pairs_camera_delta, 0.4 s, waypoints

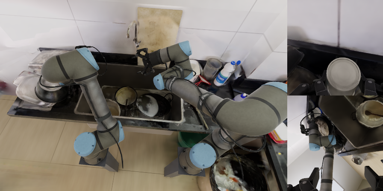R -52 -176 874, -86 19 48, 31 93 19, 87. L -482 -331 1280, -15 -31 94, 98 -13 11, 58. Camera 1008, 2 -53 -85

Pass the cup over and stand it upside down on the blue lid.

R: position x=+0 y=+0 z=+0 rotation rx=+0.5 ry=+0.7 rz=+0.2 grip=+1 | L: position x=+0 y=+2 z=+1 rotation rx=-0.2 ry=+0.2 rz=-0.3 grip=-40
